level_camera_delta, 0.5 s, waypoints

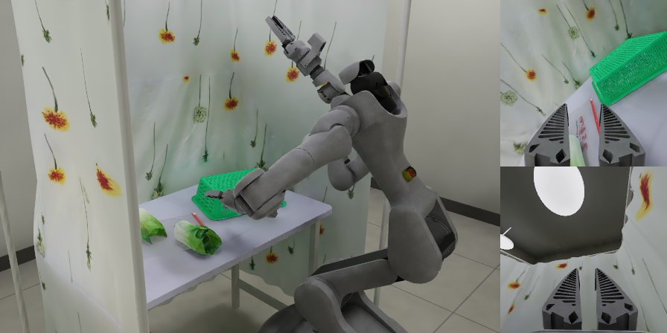R 81 116 1875, -64 -70 32, 45 0 89, 40. L -120 726 1635, -55 33 77, 74 62 26, 78. Camera 857, 0 34 94, 100 0 0

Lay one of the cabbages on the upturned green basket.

R500500500500500500499 L450500447489462441517
